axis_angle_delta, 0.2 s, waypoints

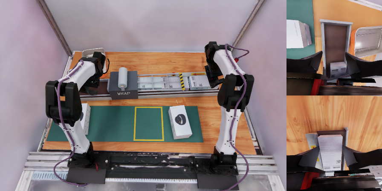R 467 -347 68, 4 -48 -88, -100 -8 0, 85. L 385 349 93, 12 59 -80, 97 8 21, 86. Camera -111 20 855, 50 4 -86, 5 -100 -2

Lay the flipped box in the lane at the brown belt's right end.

right position: -0.4 -1.9 -0.7; rotation: 0.94 0.28 0.21 12.1; gripper: 8.6
left position: 0.0 -0.1 0.1; rotation: -0.60 -0.35 -0.72 0.4
